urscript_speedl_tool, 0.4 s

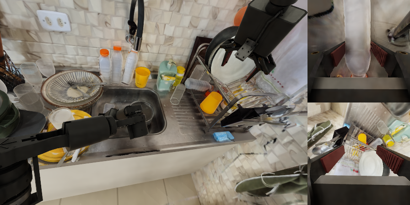R 331 214 390, 37 87 33, -67 0 74, 84. L -123 684 430, -37 85 37, 92 38 4, 63. Camera 721, 15 73 67, 98 -21 0

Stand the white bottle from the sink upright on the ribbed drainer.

speedl(in_tool([0.000, 0.000, 0.000, 0.00, 0.00, 0.00]), a=5) # right
rq_move(0) # right
speedl(in_tool([0.017, 0.006, -0.057, 0.17, 0.12, 0.48]), a=5) # left
rq_move(101) # left
